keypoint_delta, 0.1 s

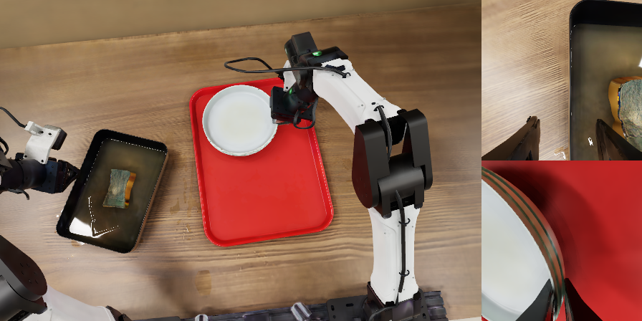R 76 819 392, -34 94 -1, 94 33 -3, 10. L -397 780 253, 24 90 36, 96 -15 -25, 46. Camera 861, -1 94 33, 100 1 0

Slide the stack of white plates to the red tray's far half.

R502495509501500506488497506 L500499501497500501506499499
